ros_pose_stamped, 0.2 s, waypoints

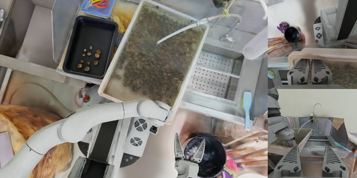R 335 -410 254, 92 3 -38, 2 -100 -2, 119. L 415 -269 135, 4 -14 -99, 17 98 -13, 12. Camera 374 -127 1400, 10 3 -99, 25 -97 0
right_pose: {position: {x: 0.3349, y: -0.4101, z: 0.2541}, orientation: {x: -0.832, y: -0.002, z: -0.555, w: 0.015}}
right_gripper: {position: 0.1189}
left_pose: {position: {x: 0.4148, y: -0.2685, z: 0.1347}, orientation: {x: 0.084, y: 0.994, z: -0.070, w: 0.026}}
left_gripper: {position: 0.0118}

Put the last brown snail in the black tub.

right_pose: {position: {x: 0.3349, y: -0.4100, z: 0.2540}, orientation: {x: -0.832, y: -0.002, z: -0.555, w: 0.015}}
left_pose: {position: {x: 0.4301, y: -0.2310, z: 0.1730}, orientation: {x: 0.079, y: 0.994, z: -0.068, w: 0.031}}
left_gripper: {position: 0.0085}
